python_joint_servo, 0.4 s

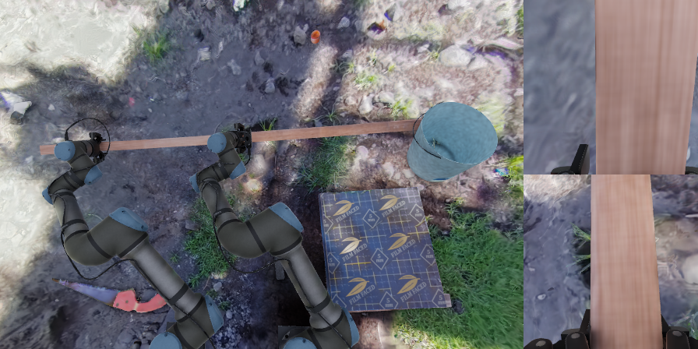R joints -58 -151 -57 -41 62 116, 895 24 148, 50 -27 -82, -86 -6 -50, 48. L joints -47 -153 -47 -47 73 -55, 837 701 183, 50 7 -87, 86 6 50, 59. Camera 149 -199 1563, 36 9 -93, 3 -100 -9
right.servo_j([-1.021, -2.634, -1.003, -0.716, 1.079, 2.031])
right.gripper.move(0.048)
left.servo_j([-0.828, -2.662, -0.825, -0.812, 1.269, -0.963])
left.gripper.move(0.059)

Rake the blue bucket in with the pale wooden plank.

right.servo_j([-1.026, -2.670, -0.933, -0.738, 1.083, 2.012])
right.gripper.move(0.007)
left.servo_j([-0.826, -2.653, -0.840, -0.802, 1.270, -0.967])
